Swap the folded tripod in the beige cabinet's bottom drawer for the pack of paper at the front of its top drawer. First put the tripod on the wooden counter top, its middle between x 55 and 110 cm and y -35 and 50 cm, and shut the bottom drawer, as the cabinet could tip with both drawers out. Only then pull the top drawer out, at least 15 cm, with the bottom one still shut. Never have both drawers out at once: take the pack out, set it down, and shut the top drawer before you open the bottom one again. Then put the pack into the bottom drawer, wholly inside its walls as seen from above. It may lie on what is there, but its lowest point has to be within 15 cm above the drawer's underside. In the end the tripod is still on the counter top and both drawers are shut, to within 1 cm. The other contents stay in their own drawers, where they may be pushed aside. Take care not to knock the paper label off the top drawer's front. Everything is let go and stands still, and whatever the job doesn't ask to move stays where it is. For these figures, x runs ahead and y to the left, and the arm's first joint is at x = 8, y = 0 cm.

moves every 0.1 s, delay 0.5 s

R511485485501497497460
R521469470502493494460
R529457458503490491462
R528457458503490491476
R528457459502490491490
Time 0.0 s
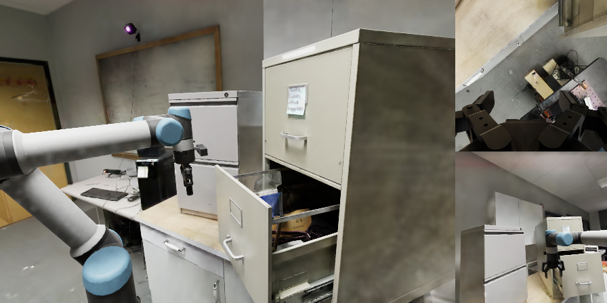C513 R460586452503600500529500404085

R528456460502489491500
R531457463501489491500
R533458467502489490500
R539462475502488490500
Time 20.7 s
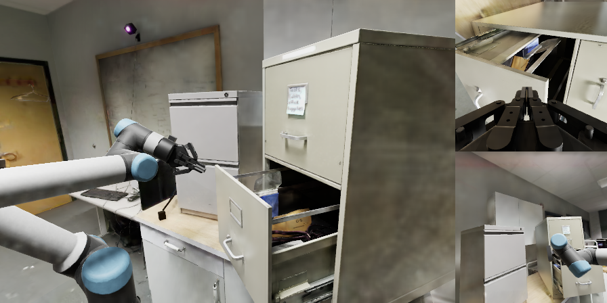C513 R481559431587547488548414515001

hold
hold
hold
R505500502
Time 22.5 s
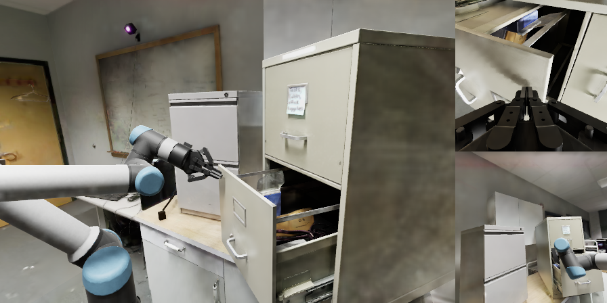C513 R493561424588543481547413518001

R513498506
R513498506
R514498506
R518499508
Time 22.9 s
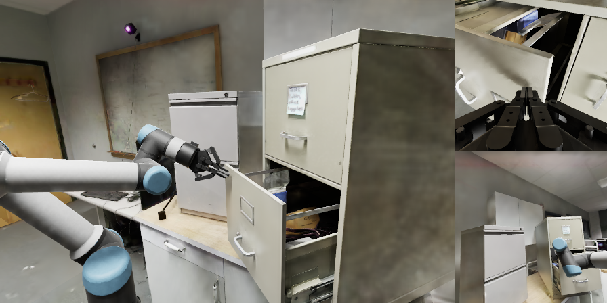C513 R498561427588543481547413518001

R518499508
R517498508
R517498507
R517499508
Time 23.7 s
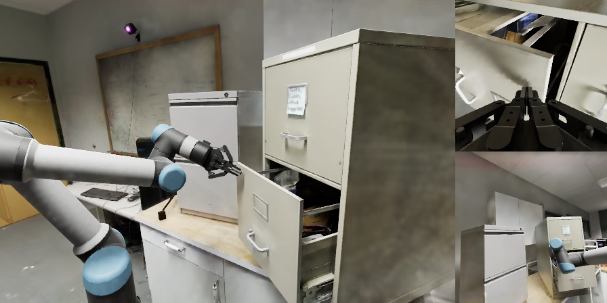C513 R509561431588543481547413518001

R517498507
R518498508
R518498508
R518498508
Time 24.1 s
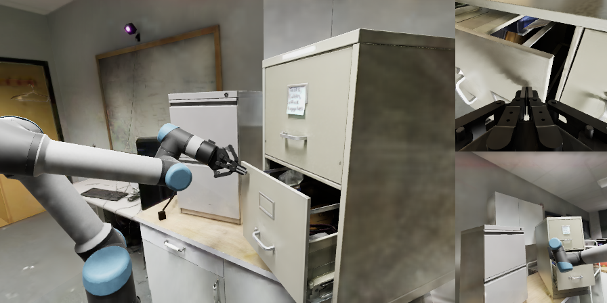C513 R513561432588543481547414518001

R513498506
R514498506
R514498506
R518498508
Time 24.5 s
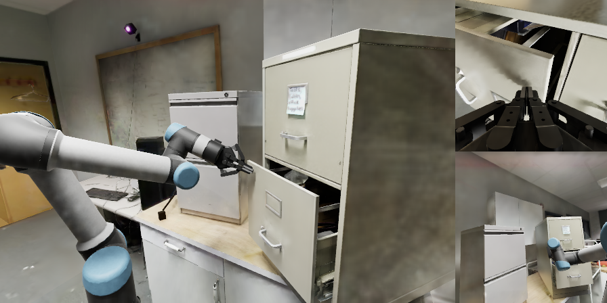C513 R519561435588543481547414518001

R517498508
R518498508
R518498508
R518498508
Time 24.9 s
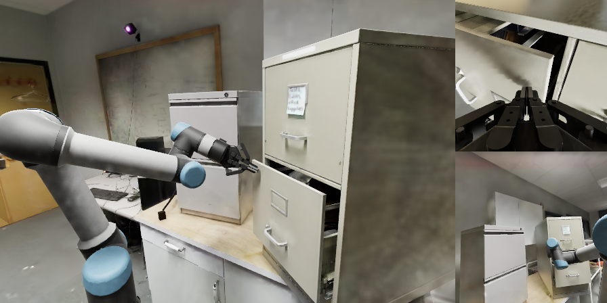C513 R524561437588544481547414519001

R514498506
R511498505
R509498505
R508498504
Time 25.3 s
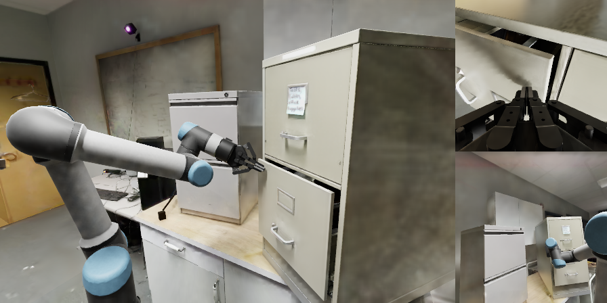C513 R530561439588544481547414518001

R506498504
R494490497
R483481491501499500499
R484470477502495506521
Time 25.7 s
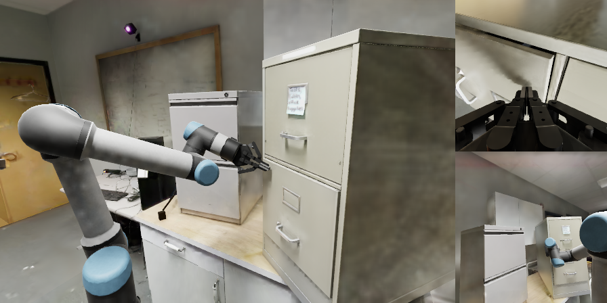C513 R533561440588544481547414518001

R493467468503490511521
R500464461504487515519
R500463462505487514508
R499462464506487514500
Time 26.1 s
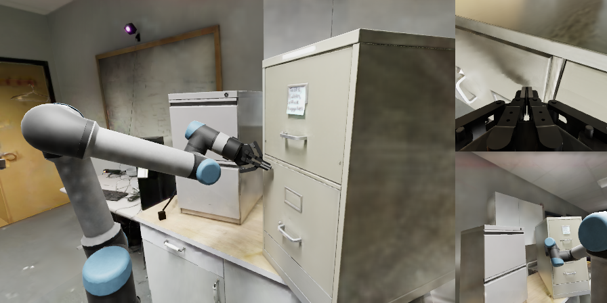C513 R533559440588544481547414518001

R499462466507486513500
R501462470508486513500
R503462473509486512500
R509465478510487511500
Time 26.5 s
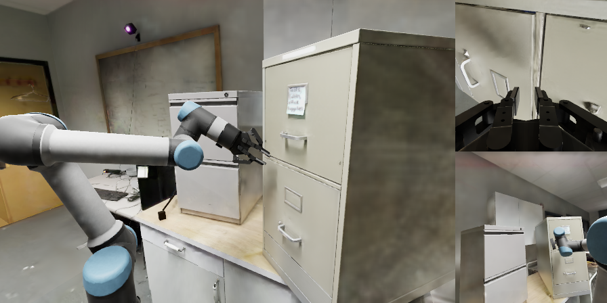C513 R530547427581558495557421522022

R514468482511486510500
R522473487511487510500
R525476490512486510500
R518486494508492507500
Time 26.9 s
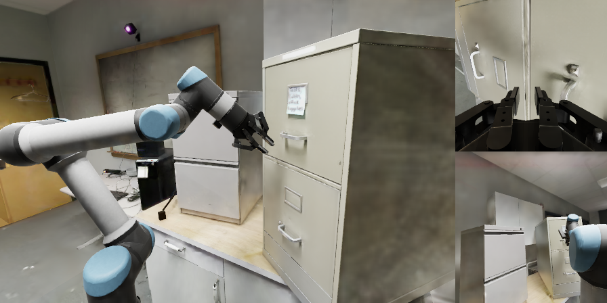C513 R530536417571569512565428525022

R508493497503496503500
hold
hold
hold
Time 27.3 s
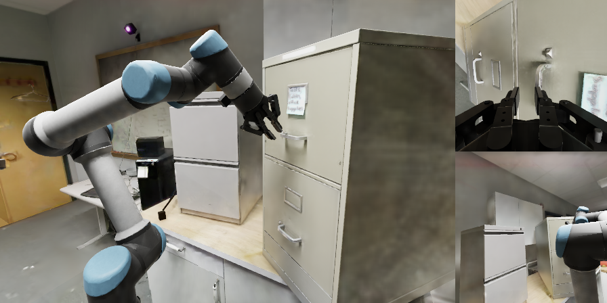C513 R535525411558575533570434527022

hold
hold
hold
hold
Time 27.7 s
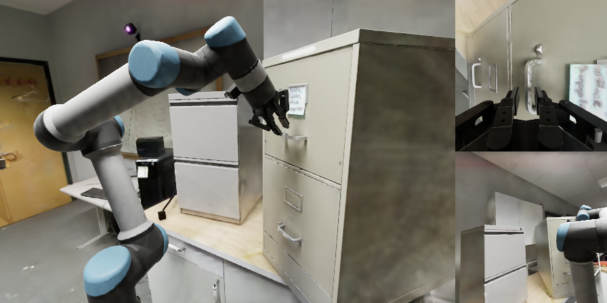C513 R538523410553575539571436528022

hold
R504505502
R506509504
R508513506
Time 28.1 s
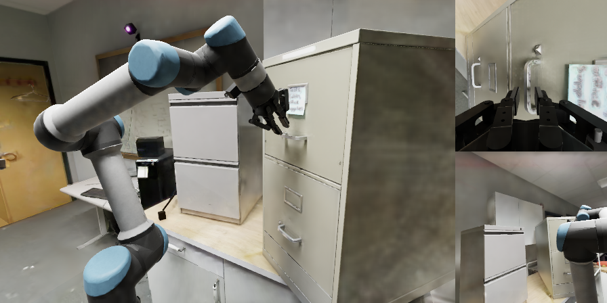C513 R538523410553575539571436528022

R508514506
R509515507
R509516507
R505511504501500501495
R502507502501500501495
R500503500501500501492
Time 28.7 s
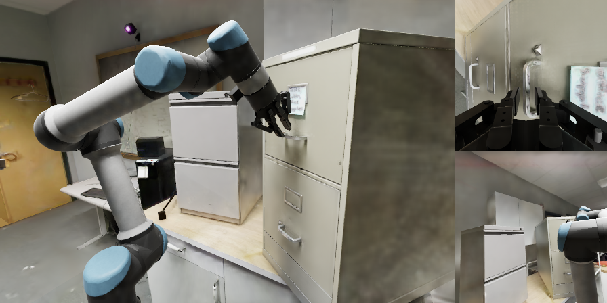C513 R541526412553575539571435528022

R500503500
R499503499
R498503499
R495503498
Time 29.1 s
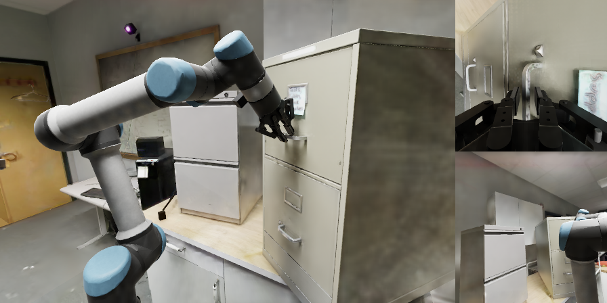C513 R543529413553575539571435528019

R493503497
R488503495
R486503494
R483503492
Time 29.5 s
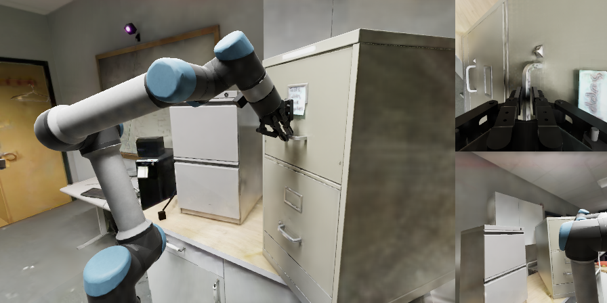C513 R543529414553575540571435528014

R483503492
R482503492
R483503492
R483503492
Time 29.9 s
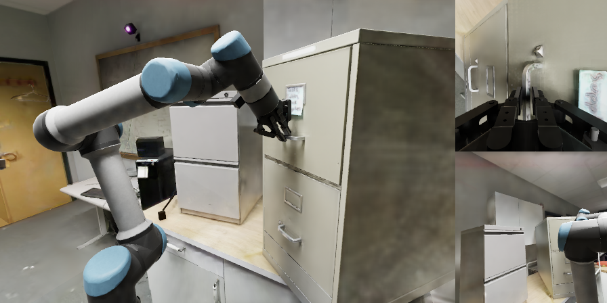C513 R540529413553575540571435528014

R483503492
R487503494
R487503494
R487503494
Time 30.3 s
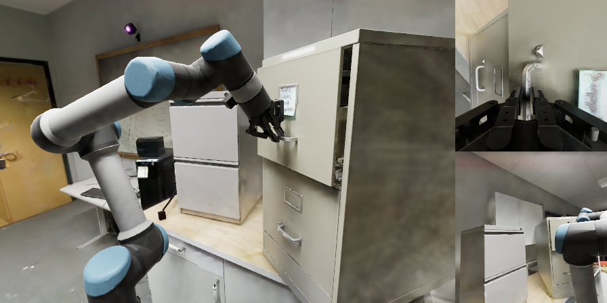C513 R535529411553575540571435528014

R483503492
R483503492
R483503492
R483503492
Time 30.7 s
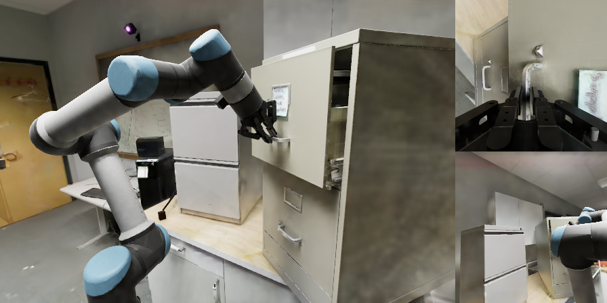C513 R530529409553575540571435528014

R483503492
R483503492
R488503494
R488503494
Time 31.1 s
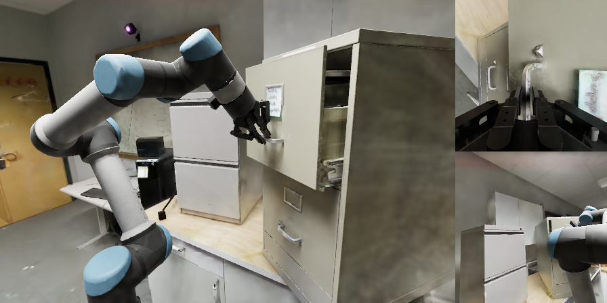C513 R524529406553575540571435528014

R487503494
R483503492
R483503492
R483503492
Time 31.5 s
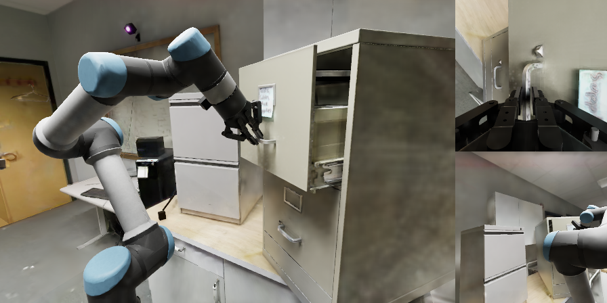C513 R519529405553575540571435528014

R484503493
R484503492
R483503492
R487503494
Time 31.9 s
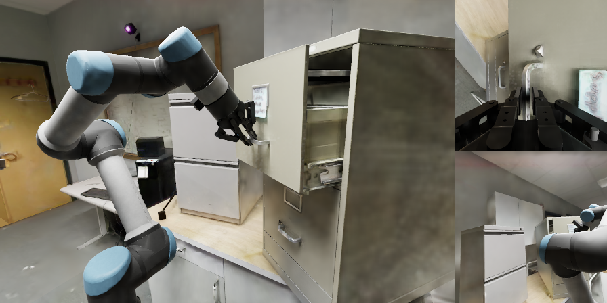C513 R515529403553575540571435528014

R488503494
R487502494
R483502492
R483502492
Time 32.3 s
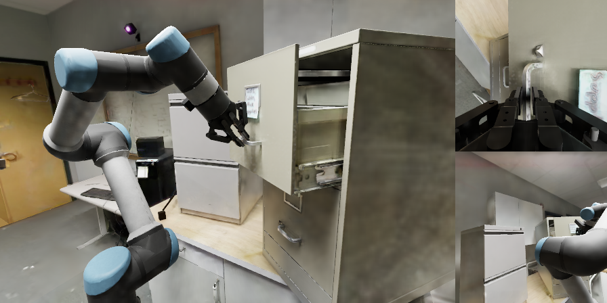C513 R509529401553575540571435528014

R483502492
R483502492
R483502492
R483502492
